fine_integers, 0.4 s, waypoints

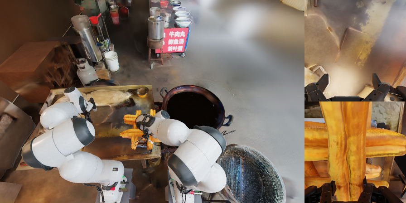R 327 54 158, 2 45 -89, -100 2 -1, 52. L 406 504 232, 0 1 -100, -85 -53 0, 90. Camera -120 -38 1156, 62 2 -78, 4 -100 0
32688,5389,15808,-19451,19715,4473,5239,40643,50446,23229,-27443,15248,108,8957

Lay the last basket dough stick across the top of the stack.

32700,6017,15906,-19410,19660,4680,5287,40645,50443,23235,-27447,15254,110,8960
